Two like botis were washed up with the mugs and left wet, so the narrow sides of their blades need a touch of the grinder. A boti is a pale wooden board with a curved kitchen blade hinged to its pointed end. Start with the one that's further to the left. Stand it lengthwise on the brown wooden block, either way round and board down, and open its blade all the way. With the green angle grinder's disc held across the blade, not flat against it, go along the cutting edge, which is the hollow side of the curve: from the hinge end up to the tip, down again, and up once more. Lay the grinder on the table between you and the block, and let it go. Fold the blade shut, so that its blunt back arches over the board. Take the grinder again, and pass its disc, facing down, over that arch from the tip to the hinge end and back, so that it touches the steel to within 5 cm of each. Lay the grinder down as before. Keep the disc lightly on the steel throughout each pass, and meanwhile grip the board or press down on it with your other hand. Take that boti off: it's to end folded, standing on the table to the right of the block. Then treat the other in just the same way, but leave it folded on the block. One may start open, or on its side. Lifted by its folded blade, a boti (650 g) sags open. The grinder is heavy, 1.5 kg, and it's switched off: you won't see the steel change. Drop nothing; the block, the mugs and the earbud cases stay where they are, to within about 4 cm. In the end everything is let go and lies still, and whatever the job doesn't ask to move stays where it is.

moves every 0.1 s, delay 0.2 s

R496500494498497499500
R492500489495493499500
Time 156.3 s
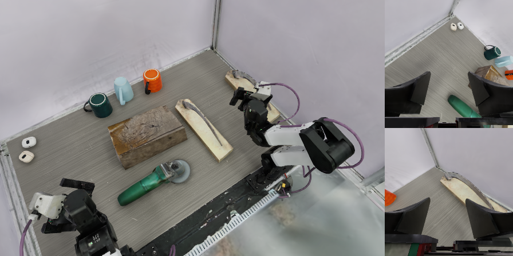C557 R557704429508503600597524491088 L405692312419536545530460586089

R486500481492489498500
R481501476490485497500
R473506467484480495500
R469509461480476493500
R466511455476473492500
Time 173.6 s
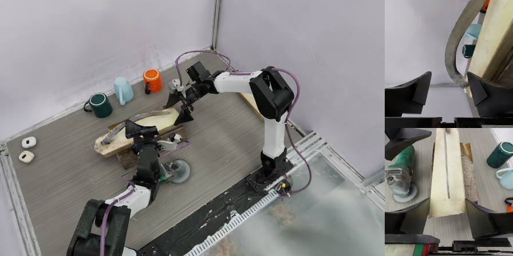C557 R479709400417537458455500589084 L451688374476503597512599500084

R503513497497500497479
R502517498498500497490
R502520498499500497490
R502520498499500497490
R502519498499500496490
R502519498499501496490
R502519498499501496490
R502519499499501496490
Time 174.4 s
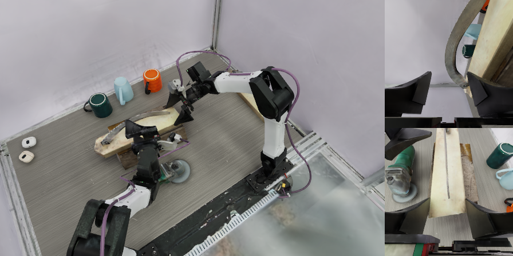C557 R479709400417536458455499589084 L451688374476503597512599500084

R502519499499501495490
R502519499499501495490
R502519499499501495490
R502519500499501495490
R503519501499502495490
R503518501499502495490
R503519501499502495490
R503518500499502494490
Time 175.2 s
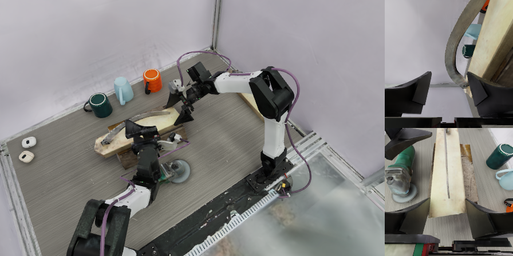C557 R479709400417535458454499589084 L451688374476503597512599500084

R503518501499502494490
R502509500498501496490 L498501516
R500500500497500499490 L495501532500499500500
R500499499497500499490 L494503545
R500500500497500499490 L492512548497499500500
R500500499497500499490 L492510534496499499500
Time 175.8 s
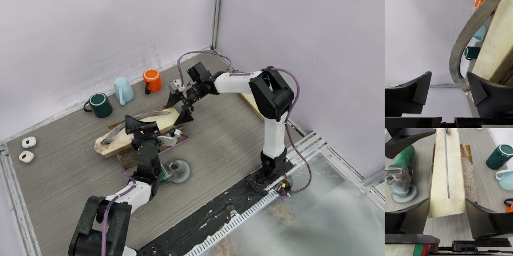C557 R479709400416535458454498589084 L450685380475500597513599503084

R500500499497500499490 L492504521497500497500
R500500499497500499490 L485490504498499490500
L477480494499498484500
L466469485502497477500
L458459478506495473500
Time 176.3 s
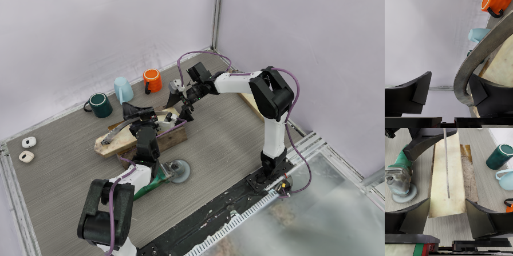C557 R479710400416535458454498589084 L447683390473501596516599503084

L449455474511492471500
L444458471513490470500
L439466468514489470500
L436474466513488471496
L434485465512488471496
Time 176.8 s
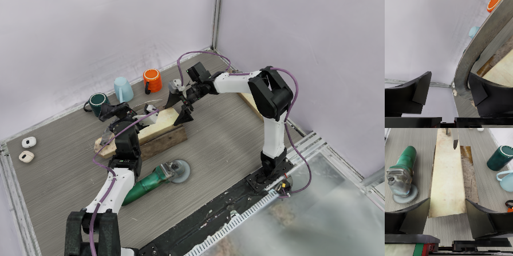C557 R479709400417533456453499588084 L434674383472506596547588508084

L435494464512488471500
L437506465512488471500
L439515465513489471500
L443526466513489471500
L446534467513489471500
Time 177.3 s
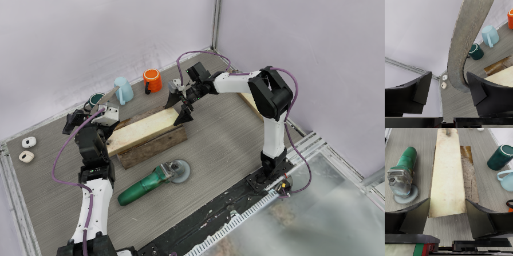C557 R479709400417533456454501589084 L411669372463504593573563526082

L451543470513490471500
L455550473513490471500
L459557477513490471500
L462564480513490470500
L469571483513491470500
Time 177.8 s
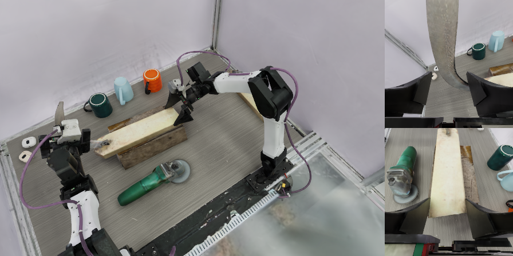C557 R479709400417534456453500589084 L393677361454501589585530543082

L475575484513492469500
L486559489509494477500
L493548491502496483500
L500534492494496487500
L507521495491497489500
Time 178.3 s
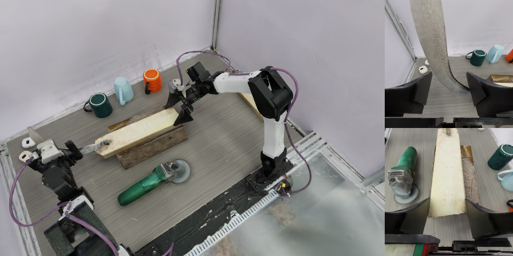C557 R479709400417534456454501589084 L384690358449493586586496551081

L516515486490498490500
L523508477490498491500
L530509463492499493500
L534518453492500493500
L541531460486508494500
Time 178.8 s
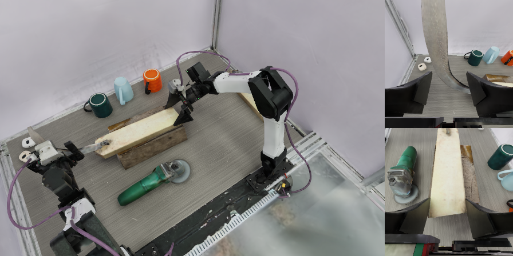C557 R479709400417534456454501589084 L387686354447496585585492552081

L545535471481516496500
L547537486477524498500
L550542494474529498500
L551546499472531498500
L552540500473532499500
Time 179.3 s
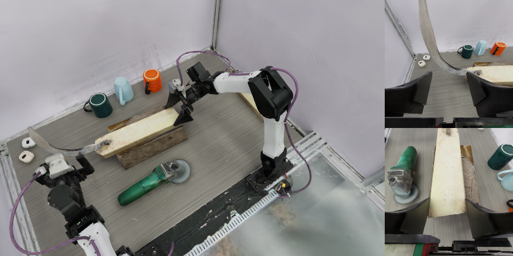C557 R479709400417534456454501589084 L402682342458499591591500542081

L553530499475533501500
L555526498477533501500
L557526498477534501500
L557528496476534501500
L556529494476534501504
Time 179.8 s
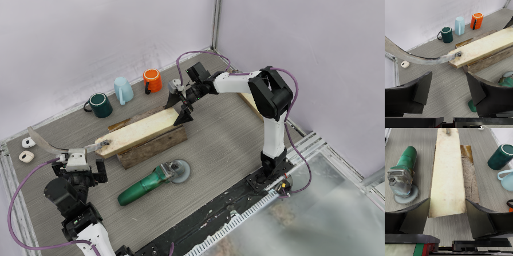C557 R479709400417534456454501589084 L418687343489521597599512509081

L555530493475534501500
L555531491475533501500
L555530489475533501500
L555528487475533501500
L553526486475532501500
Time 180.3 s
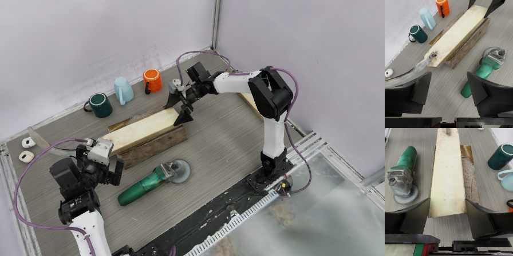C557 R479709400417534456454501589084 L433688345519540590594518472084

L553525484475532501500
L552525483475532501500
L550534482474531502500
L547542481474530503500
L534556480478522502500
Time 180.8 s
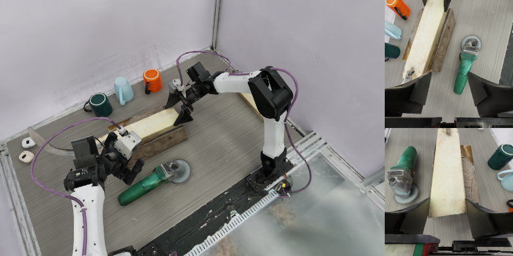C557 R479709400417534456454501589084 L452691346546559567575515435084

L521564480482515501500
L509568481487507500500
L505571485490504500500
L503553490493502500500
L502532494495502499500
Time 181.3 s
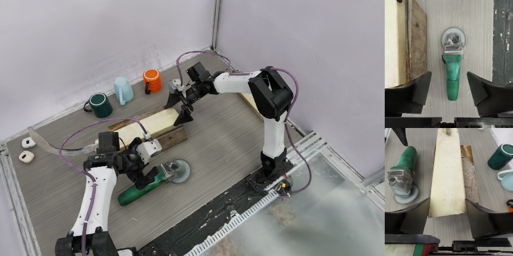C557 R479709399417534456454501589084 L464708343558571540554503416084

L503516495497502499500
L504513492495502499500
L504514489493502498500
L505515487492502498500
L504514487493502498500
